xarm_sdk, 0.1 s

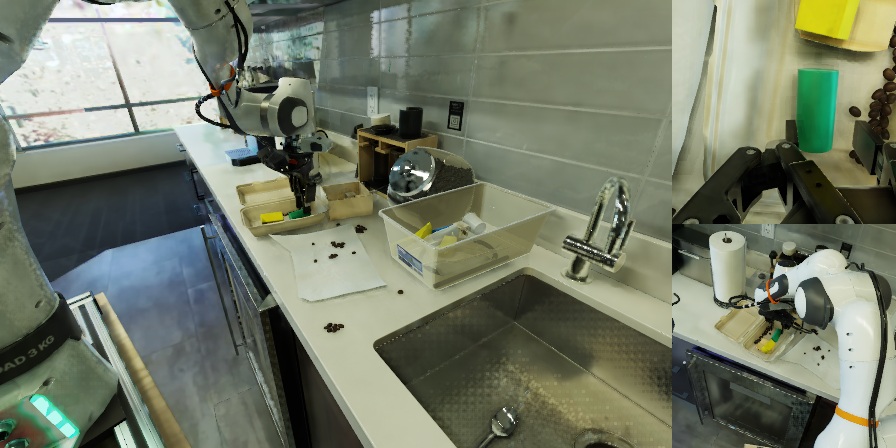R 612 255 205, -4 1 -100, 25 97 0, 46. Camera 82 -448 593, 61 65 -46, 71 -70 -6
arm.set_servo_cartesian([612.4, 255.1, 204.9, 179.7, -2.3, 165.3])
arm.set_gripper_position(446)

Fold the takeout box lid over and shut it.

arm.set_servo_cartesian([610.9, 256.1, 205.9, 179.9, -2.5, 165.3])
arm.set_gripper_position(442)
